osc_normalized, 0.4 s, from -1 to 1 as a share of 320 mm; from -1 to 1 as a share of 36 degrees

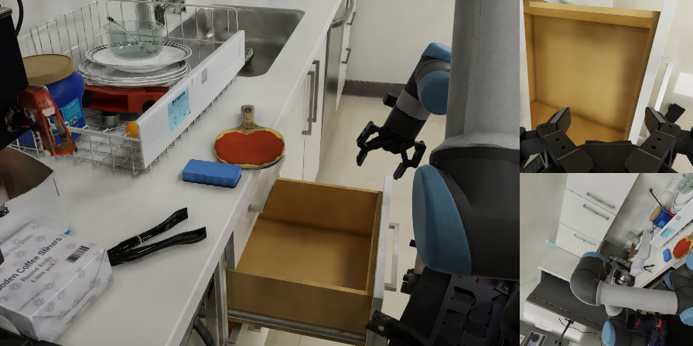R 386 -453 -80, 30 19 -94, -85 -40 -35, 85. Camera 111 563 556, 42 -73 -54, -87 -50 0

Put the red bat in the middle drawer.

[0.193, 0.060, 0.197, -0.172, 0.234, 0.112, -1.00]
